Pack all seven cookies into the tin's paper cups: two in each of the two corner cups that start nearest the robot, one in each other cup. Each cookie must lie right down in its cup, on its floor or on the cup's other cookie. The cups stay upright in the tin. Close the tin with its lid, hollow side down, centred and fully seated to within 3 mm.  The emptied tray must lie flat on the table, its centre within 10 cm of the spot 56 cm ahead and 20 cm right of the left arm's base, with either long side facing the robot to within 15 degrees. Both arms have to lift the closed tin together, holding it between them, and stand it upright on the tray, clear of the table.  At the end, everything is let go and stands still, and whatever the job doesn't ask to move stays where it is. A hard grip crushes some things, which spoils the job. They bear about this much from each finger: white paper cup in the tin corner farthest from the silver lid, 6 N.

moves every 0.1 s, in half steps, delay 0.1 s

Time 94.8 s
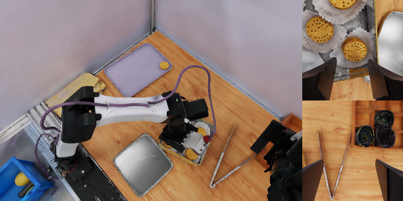C565 R593626271562557554574482435086 L524674288523592470437491423054

L491442647509414483500
L493474678513398485500
L497500685516392485500
L497514682517392486500
L500512682520390483500
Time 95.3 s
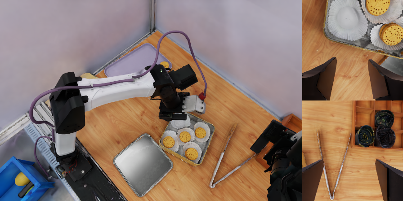C565 R593626271562557554574482435086 L522668314540591489483496402054

L504512687520390483500
L500522691519386485500
L500528694519386485500
L503516697522384482500
L505500700526384481500
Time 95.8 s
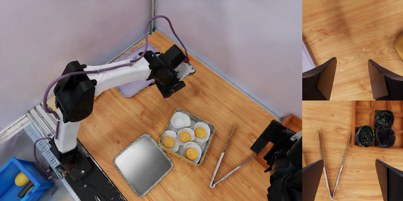C565 R593626271562557554574482435086 L520675346540589522547502412054

L504494698527386479500
L498496692526388481500
L491500667523402486500
L485502641519414491500
L481498599514436495500
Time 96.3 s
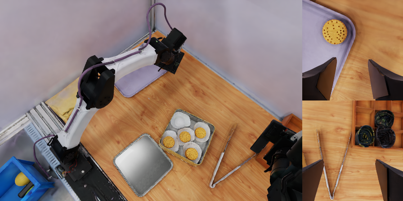C565 R593626271562557554574482435086 L523678379526582552589500455054

L481494567511452497500
L478492538508470503500
L481486524510480504500
L480488517508486506500
L481488515508488506500
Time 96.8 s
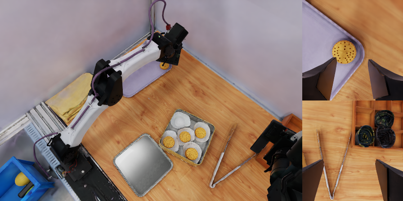C565 R593626271562557554574482435086 L524679388517580558597498474054

L483488517508490506500
L484486518510492504500
L488486517508492503500
L491490514507494502500
L497490511506496500500
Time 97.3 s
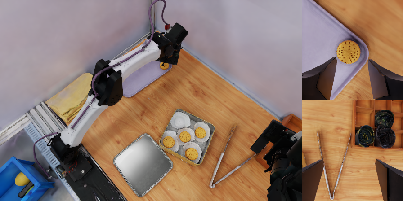C565 R593626271562557554574482435086 L522678389513579560597501478054

L498494507
L503494506
L504496502
L504496502
L504498502
L504498502
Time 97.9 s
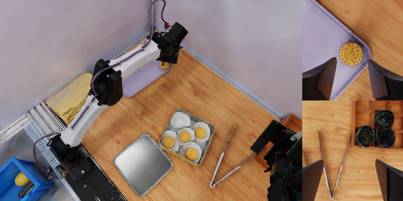C565 R593626271562557554574482435086 L521678390511578561598502479054

hold
hold
hold
L517498506503522497500
L531496512507544493500
L525518512509564495500
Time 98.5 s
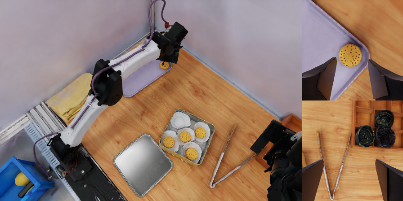C565 R593626271562557554574482435086 L522678391514577562597501477054

L510532504506578497500
L501518501506558497500
L500504503504536493500
L502508496503518497500
L503504486499512499500
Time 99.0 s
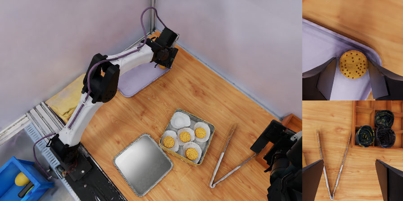C565 R593626271562557554574482435086 L520688393529578555588501452053

L505498485499510501500
L502498482499508501500
L502498482497508503500
L502498482497508503500
L500498480497508503500
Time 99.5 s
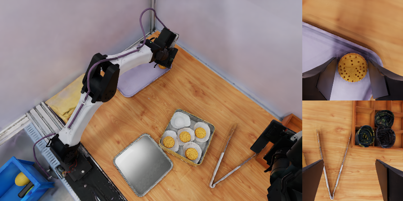C565 R593626271562557554574482435086 L520689394531577556587501451053

L500498480497508503500
L500498480497506503500
L499498482496506501500
L502498484
L502498487
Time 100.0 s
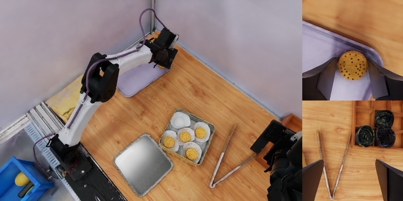C565 R593626271562557554574482435086 L520689393531577555586501449053

L503498492
L502498496
hold
hold
hold
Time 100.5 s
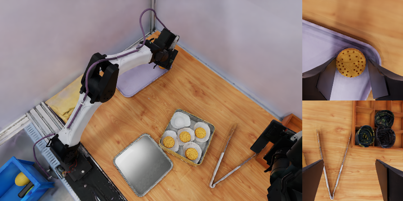C565 R593626271562557554574482435086 L520689391532578554585501448053

hold
L501498501500498500486
L501498501500498500486
L500498503500498500489
L498496504500498500493
L497466503501498501493
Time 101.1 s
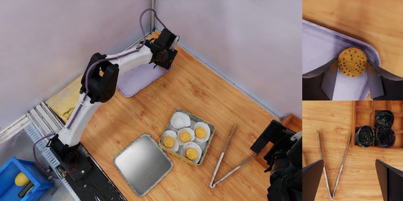C565 R593626271562557554574482435086 L520689391532578553585500448047

L496434501503498500493
L494396497500498500490
L497362500503496497490
L506354475507490493490
L510368441509484495490
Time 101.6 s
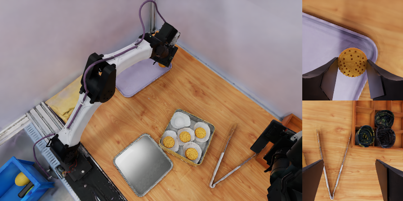C565 R593626271562557554574482435086 L519679389530581551585501448047

L521412397507480493490
L537450376509478492490
L536488364506476494490
L534502368507474496490
L528500373507470496490
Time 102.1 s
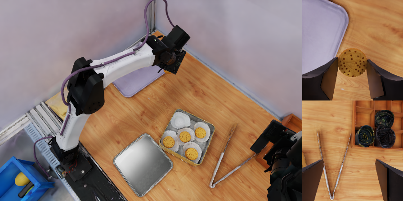C565 R593626271562557554574482435086 L524665365528580553588501452047

L525492376510470493490
L524488375509470492490
L518494372510470493490
L517506373509472495490
L514518376507472496490
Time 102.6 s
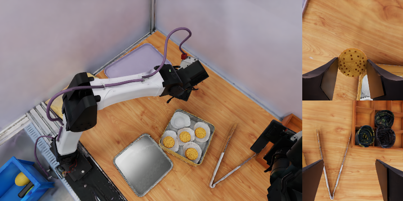C565 R593626271562557554574482435086 L531665334525579556591501459047

L512524397507476499490
L509524417506480500490
L505524451507484502490
L505526476507488502490
L503524500508490503490
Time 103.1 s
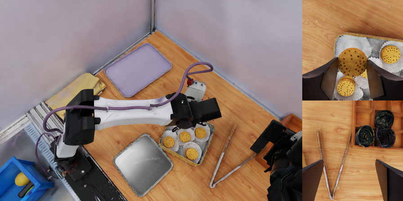C565 R593626271562557554574482435086 L535666312523579556593500462047

L501522513508490503490
L500524517507492504490
L500524517507492504490
L501524516507494504490
L502524517507494504490
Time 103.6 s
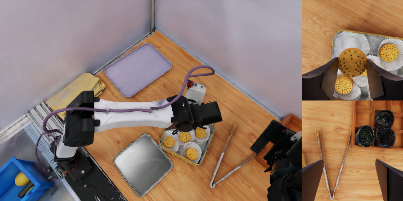C565 R593626271562557554574482435086 L535666310523579557593499464047

L503522514507494504490
L503520511504496504490
L505508509
L506494506
L507486504
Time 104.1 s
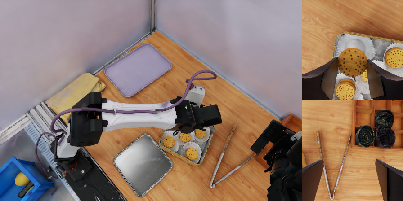C565 R593626271562557554574482435086 L535671312518578560594504466047

L506488503
L504492502
L503494500
hold
hold
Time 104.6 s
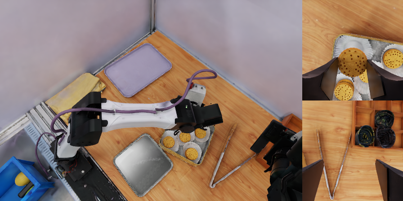C565 R593626271562557554574482435086 L535669312519578560594503466047

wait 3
L504508502500500497490
L511516503500500494490
L511538506500500494490
L506560506
L491572503498500504490
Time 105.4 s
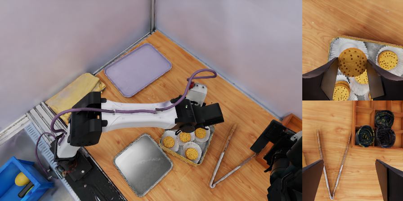C565 R593626271562557554574482435086 L538669312522576561594499466047

L482570501498500510490
L484552501498500507490
L484542501498500507490
L487536501498502507490
L487530501498500507490
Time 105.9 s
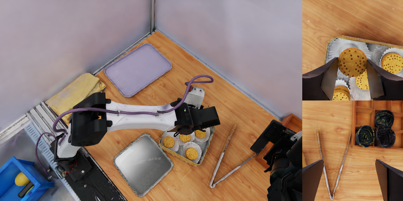C565 R593626271562557554574482435086 L537675312522576561594499467047

L487530501498500507490
L484530501498500507490
L486530500498502507490
L489524500498502507490
L497512500
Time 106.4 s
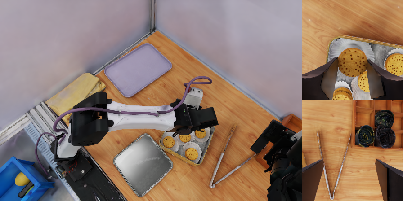C565 R593626271562557554574482435086 L536678313520577560594501467047

hold
L503498497
L503494497
L503496497
L503496497
